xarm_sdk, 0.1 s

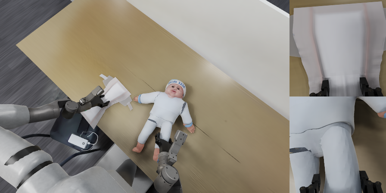R 323 -16 143, 49 31 -81, 26 -94 -20, 59. L 264 407 17, 63 -6 -77, -10 -99 0, 47. Camera 246 53 937, 21 18 -96, 67 -74 0
right.set_servo_cartesian([322.8, -16.2, 142.8, -166.3, -33.2, 7.9])
right.set_gripper_position(696)
left.set_servo_cartesian([264.0, 406.8, 17.5, -179.8, -39.5, -6.1])
left.set_gripper_position(557)

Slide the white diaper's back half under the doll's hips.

right.set_servo_cartesian([325.0, -11.9, 147.8, -165.8, -33.6, 6.6])
right.set_gripper_position(225)
left.set_servo_cartesian([263.8, 401.9, 19.5, -180.1, -40.0, -4.9])
left.set_gripper_position(366)
